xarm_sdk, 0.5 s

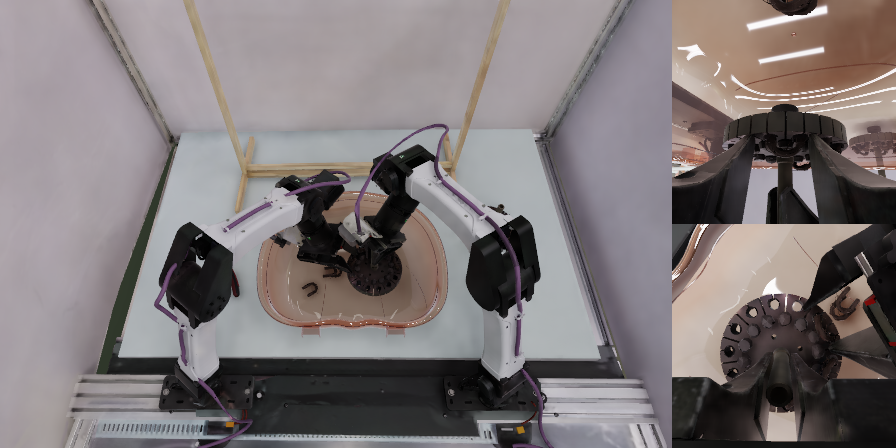R 252 -54 161, -45 50 -74, 77 64 -3, 15. L 270 1 117, -11 -29 -95, 96 -29 -2, 43. Camera -160 -7 976, 52 3 -85, 1 -100 -4
right.set_servo_cartesian([252.4, -53.7, 160.9, -177.4, -42.2, 128.2])
right.set_gripper_position(148)
left.set_servo_cartesian([270.1, 0.7, 116.6, -178.8, 18.0, 73.6])
left.set_gripper_position(425)

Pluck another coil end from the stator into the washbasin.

right.set_servo_cartesian([249.4, -50.2, 154.7, -177.5, -42.3, 128.3])
right.set_gripper_position(0)
left.set_servo_cartesian([271.7, -0.6, 132.5, -179.2, 18.4, 73.1])
left.set_gripper_position(0)
